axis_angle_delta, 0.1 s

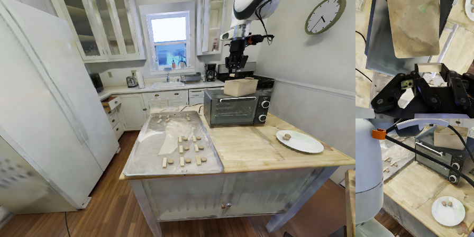R 628 -188 335, -1 0 -100, -94 35 1, 47. Camera 298 483 428, 71 -53 -47, -63 -78 -7

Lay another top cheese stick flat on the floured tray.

position: 0.6 4.6 -1.1; rotation: -0.03 -0.02 -1.00 2.0; gripper: 0.8
